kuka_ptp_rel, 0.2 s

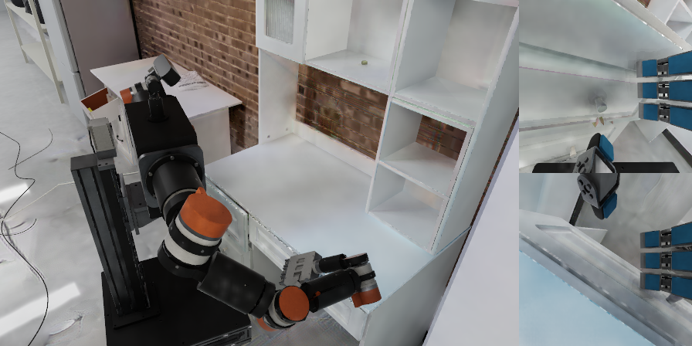R joints 147 -61 34 44 -78 104 -138, 357 -458 -67, 57 -26 -78, 8 -93 36, 54, tips -100 -58 140, -109 -126 142, -83 -144 139, -57 -160 135. L joints -103 -71 26 86 119 -49 101, 170 140 -133, 78 8 -62, 49 -71 51, 55, tips -101 60 139, -108 130 141, -80 143 139, -50 154 133. Camera -115 -1162 1019, 31 77 -56, 93 -37 0

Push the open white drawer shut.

R: PTP_REL {A1 0.94, A2 -0.95, A3 -0.51, A4 -1.81, A5 0.01, A6 0.19, A7 -0.53}
R: GRIP(56.4)
L: PTP_REL {A1 -2.15, A2 0.46, A3 0.21, A4 -0.44, A5 -0.03, A6 -0.29, A7 -2.38}
L: GRIP(56.6)
